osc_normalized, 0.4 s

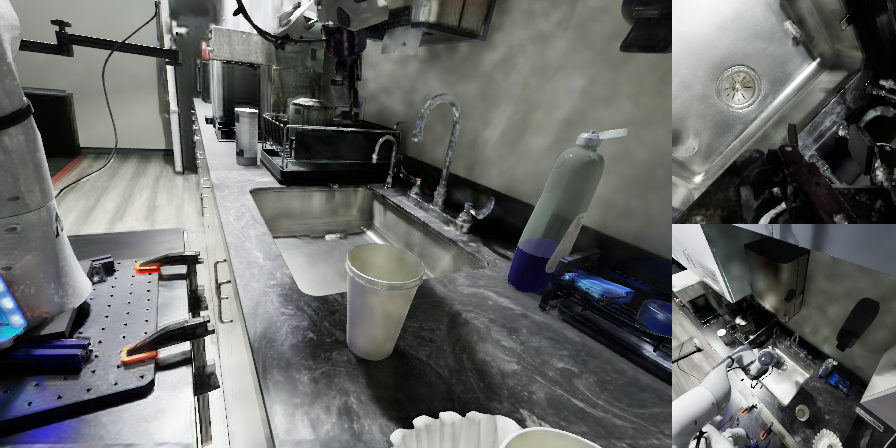R 525 137 248, 37 31 -88, 55 68 48, 45. Camera 196 -485 291, 43 81 -39, 90 -42 11

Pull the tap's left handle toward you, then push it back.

[0.240, 0.141, -0.074, 0.071, -0.005, -0.205, -0.01]
